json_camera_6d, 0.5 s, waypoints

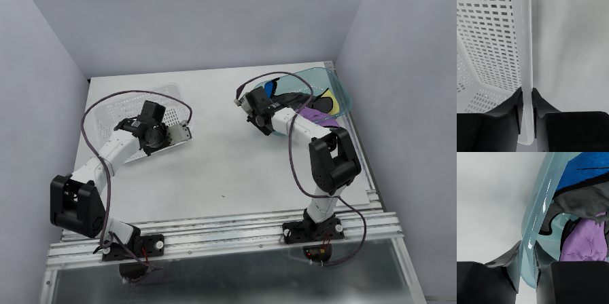R 155 -96 1056, 6 -8 99, 66 -75 -10, 14. L -264 -21 989, 4 8 100, 36 93 -9, 13. Camera 993, -2 -47 -89
{"right": {"position": [0.155, -0.096, 1.056], "rotation": [-0.751, -0.660, -0.004, 0.657, -0.747, -0.102], "gripper": 0.014}, "left": {"position": [-0.264, -0.021, 0.989], "rotation": [0.934, -0.359, -0.006, 0.356, 0.930, -0.093], "gripper": 0.013}}

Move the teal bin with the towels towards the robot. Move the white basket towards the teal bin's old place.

{"right": {"position": [0.083, 0.078, 0.970], "rotation": [-0.631, -0.774, 0.052, 0.757, -0.629, -0.177], "gripper": 0.000}, "left": {"position": [-0.152, -0.083, 1.022], "rotation": [0.975, -0.205, -0.089, 0.194, 0.974, -0.114], "gripper": 0.000}}
